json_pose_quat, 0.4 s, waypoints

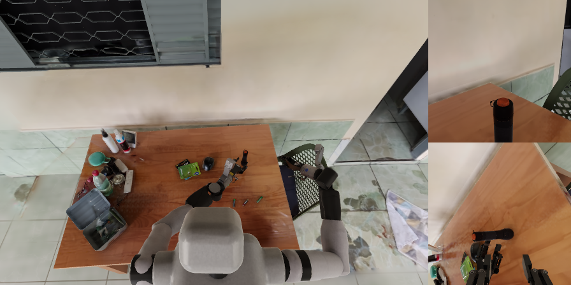R 509 -346 200, 67 47 -58, -29 -55 -78, 39. L 584 -149 69, 77 -60 -21, -61 -79 1, 49. Camera -98 1 1250, 57 0 -82, -2 -100 -2
{"right": {"position": [0.509, -0.346, 0.200], "rotation": [0.371, -0.839, 0.293, -0.269], "gripper": 0.039}, "left": {"position": [0.584, -0.149, 0.069], "rotation": [0.207, 0.735, -0.251, 0.595], "gripper": 0.049}}

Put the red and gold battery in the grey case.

{"right": {"position": [0.508, -0.346, 0.200], "gripper": 0.040}, "left": {"position": [0.571, -0.142, 0.097], "rotation": [0.205, 0.734, -0.252, 0.596], "gripper": 0.050}}
